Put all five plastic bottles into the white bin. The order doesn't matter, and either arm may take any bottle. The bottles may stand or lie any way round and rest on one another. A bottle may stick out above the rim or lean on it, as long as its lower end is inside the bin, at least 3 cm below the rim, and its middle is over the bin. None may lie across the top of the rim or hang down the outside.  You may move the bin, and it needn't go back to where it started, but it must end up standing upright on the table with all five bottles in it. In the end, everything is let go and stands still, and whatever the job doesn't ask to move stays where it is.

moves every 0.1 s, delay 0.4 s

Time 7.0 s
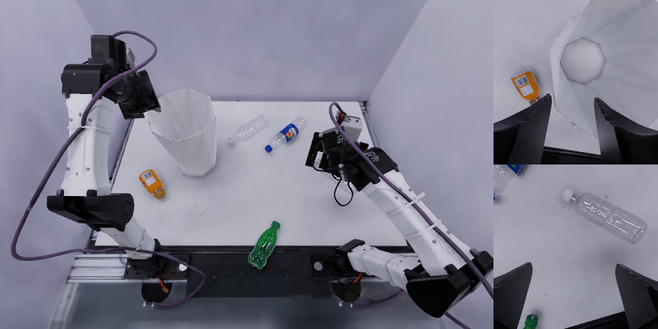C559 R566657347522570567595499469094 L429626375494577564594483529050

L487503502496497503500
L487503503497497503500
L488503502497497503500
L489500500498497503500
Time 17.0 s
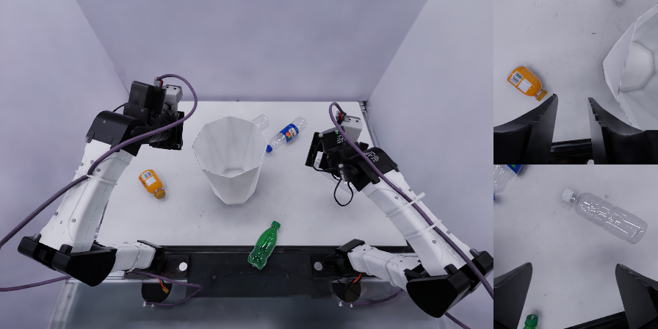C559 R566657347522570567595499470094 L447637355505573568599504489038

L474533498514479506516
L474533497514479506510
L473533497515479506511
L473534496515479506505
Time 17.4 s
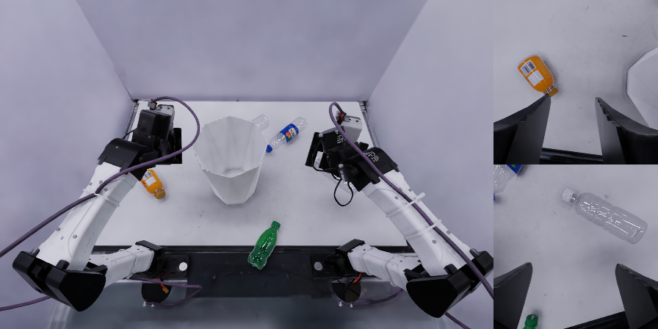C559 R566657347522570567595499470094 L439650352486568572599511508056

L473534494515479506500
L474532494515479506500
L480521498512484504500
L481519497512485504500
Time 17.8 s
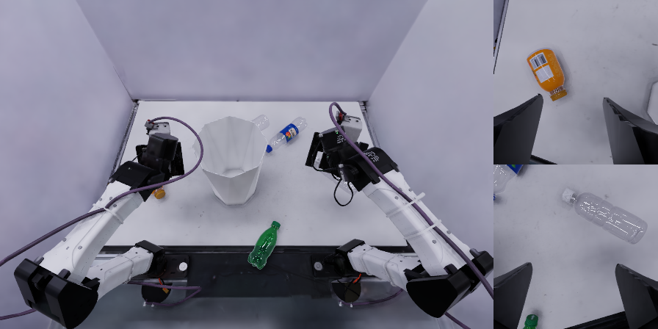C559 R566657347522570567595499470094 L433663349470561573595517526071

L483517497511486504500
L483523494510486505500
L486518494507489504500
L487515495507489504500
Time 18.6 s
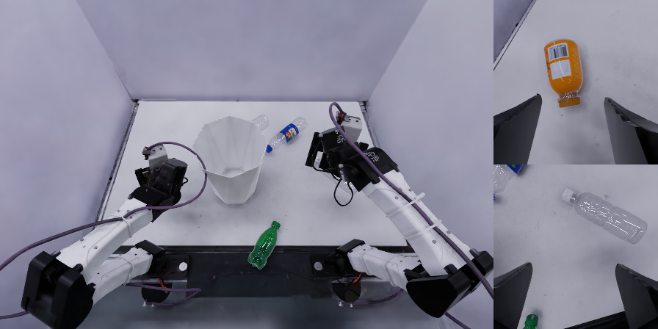C559 R566657347522570567595499470094 L425678346447546571584518550072

L489513493503493504500
L490513492503493504500
L489514491503493504500
L490511492502494504500
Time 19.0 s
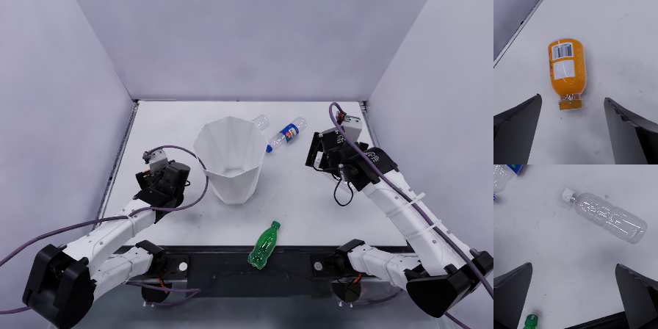C559 R566657347522570567595499470094 L423681345442542570581518556072

L491509493501495504500
L492506493501496504500
L492506493500497504500
L492506493500497504500
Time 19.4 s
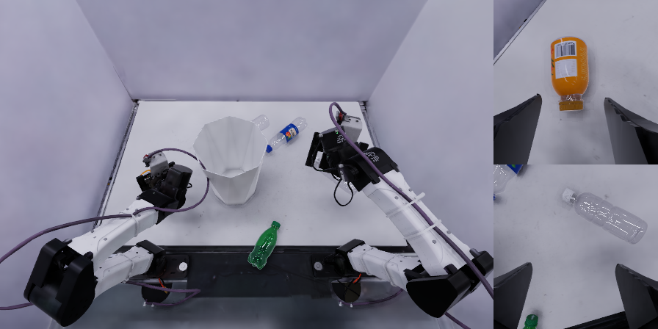C559 R566657347522570567595499470094 L423684345439540569578517560072

L492507493499498504500
L493506493499498503500
L496503496
L498500499
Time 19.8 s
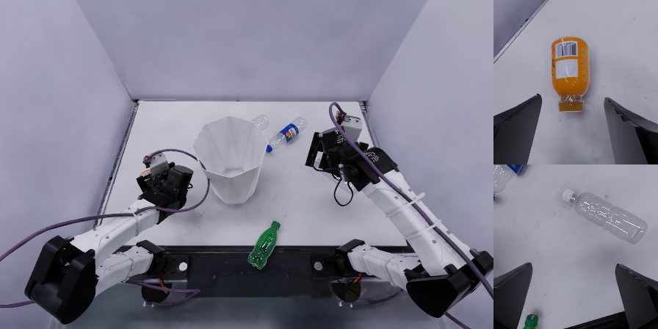C559 R566657347522570567595499470094 L422684345438539568577517561072

hold
hold
hold
hold
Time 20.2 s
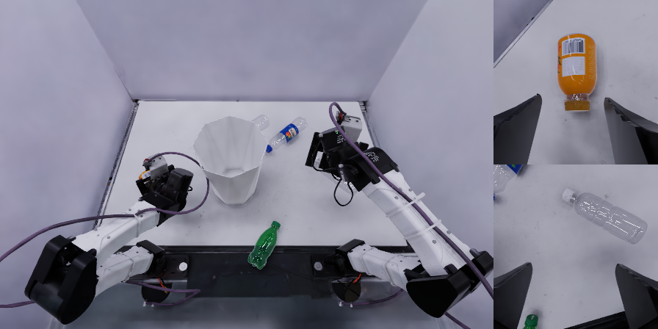C559 R566657347522570567595499470094 L421685343436538567576519562072

L498515501
L496528503500500501500
L497527503
L497524507
L498516511505500498500
L497517511505500498500
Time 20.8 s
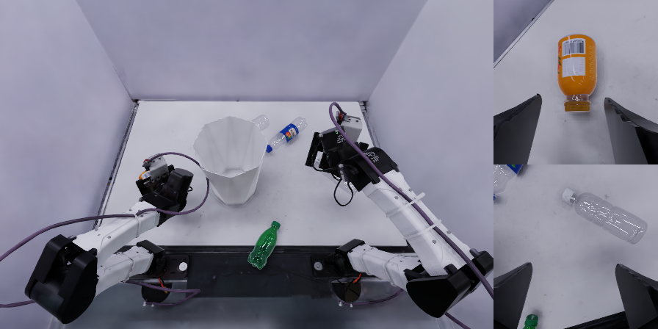C559 R566657347522570567595499470094 L420687343435537567576519563072

L498514508503500499500
L500510510503501498500
L500507510503501498500
L499509507502501498500
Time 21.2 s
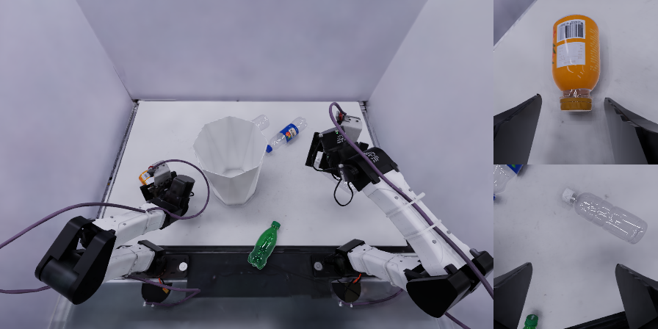C559 R566657347522570567595499470094 L419697343434537566575522562072

L499510506
L500509506
L500506506
L501506506
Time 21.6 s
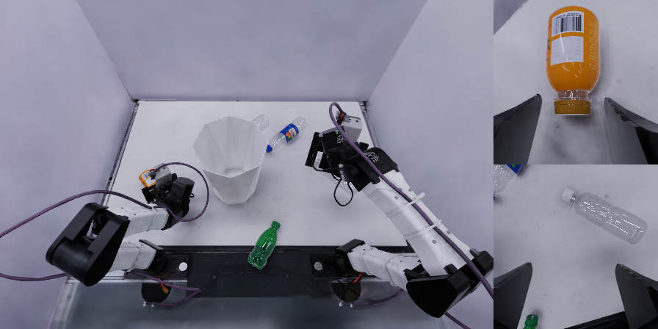C559 R566657347522570567595499470094 L418701344434536566575521563072

L501507506500502498500
L501507505
L500506503
L501502504500502498500
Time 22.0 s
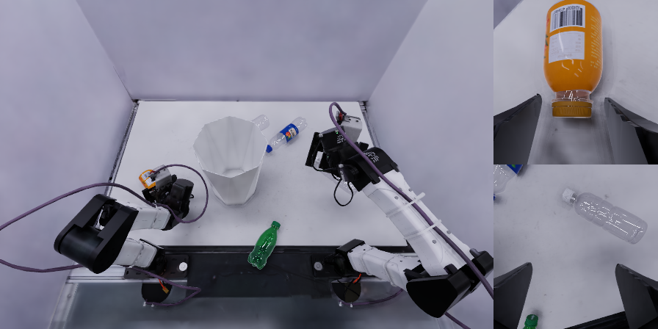C559 R566657347522570567595499470094 L417704344433535566574520564072

L502502503500502498500
L502502503499502498500
L501503502498502498500
L501502502
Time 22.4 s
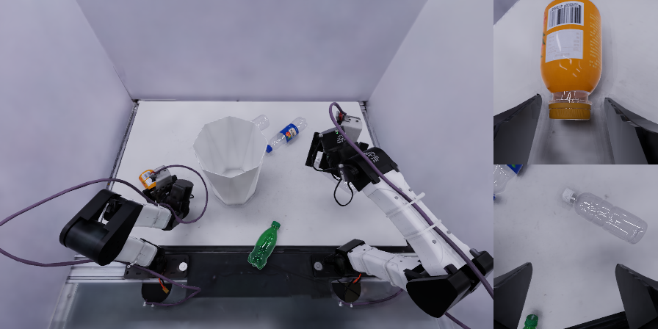C559 R566657347522570567595499470094 L417705344433535566574520564072

L501502502
L502500501
hold
hold
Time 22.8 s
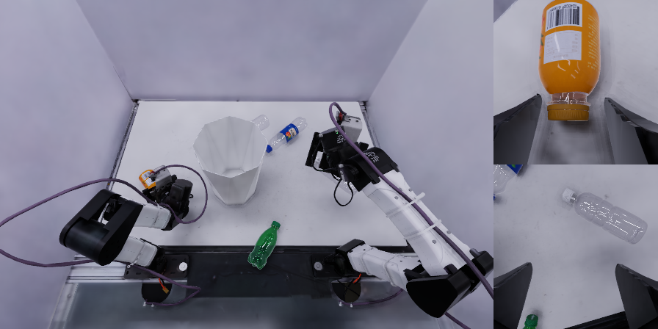C559 R566657347522570567595499470094 L417705345434535567575519564072

L501500501500501500460
L501500501500501500460
L500500500500500500460
L500499500501499500462
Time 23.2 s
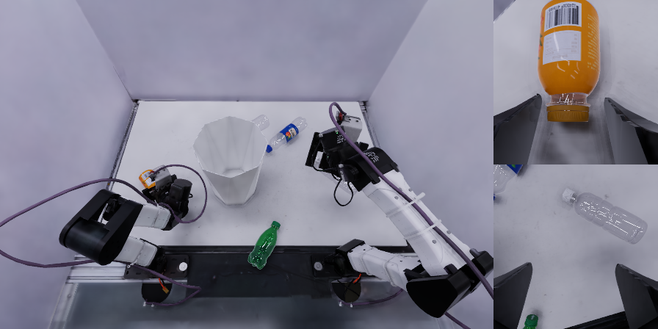C559 R566657347522570567595499470094 L417705345435536567575519563072

L500499500501499500462
L500499500501499500463
hold
L505482504500503500490
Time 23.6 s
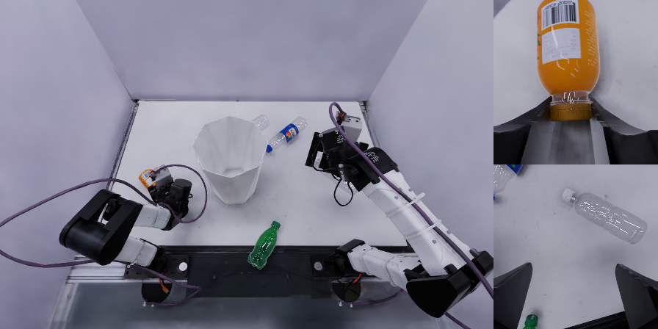C559 R566657347522570567595499470094 L417706345436537567576519562038

L512464508500506500490
L517454512500508500490
L521454515500510500490
L519467509495510502490
L518476505491511504490
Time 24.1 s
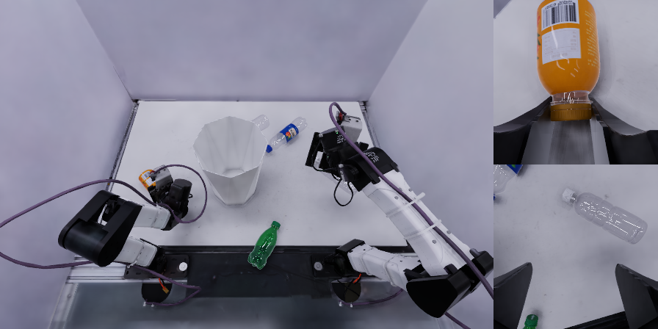C559 R566657347522570567595499470094 L417704345436537567576519562038

L513484503493508503490
L509489502495506502490
L505496500497503502490
L504497500498502502490
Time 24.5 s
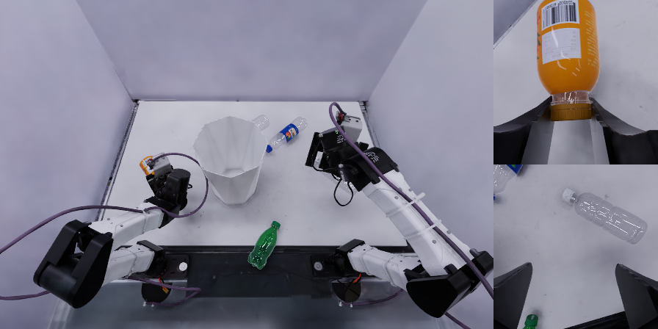C559 R566657347522570567595499470094 L423690350442535574581514557038

L504495502
L504494503
L503494504
L503494504
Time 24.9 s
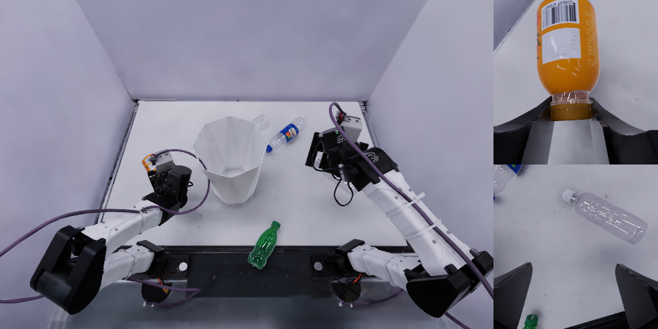C559 R566657347522570567595499470094 L424688350445538574583518553038

L502497502
L500499501
hold
hold
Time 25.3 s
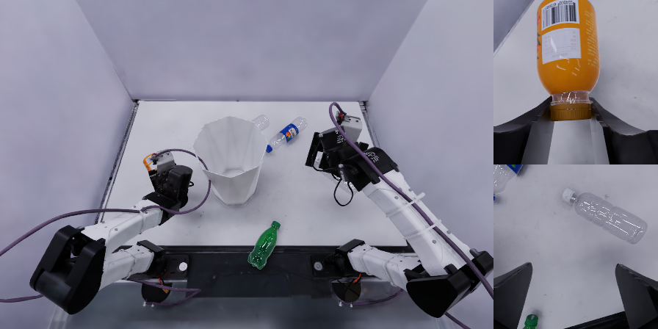C559 R566657347522570567595499470094 L425687350445538575584519551038

hold
L504481499500504498490
L509462498500508497490
L517441497500512495490
L523433496499515494490
L526439491495517496490
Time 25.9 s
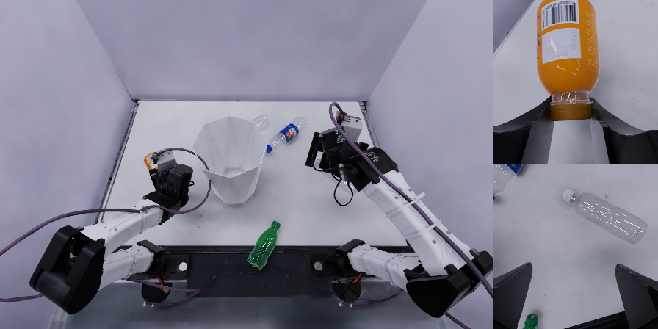C559 R566657347522570567595499470094 L426686351446537575584519551038

L525448488490517498490
L524452486489517499490
L524450485490516499490
L526450484490517499490
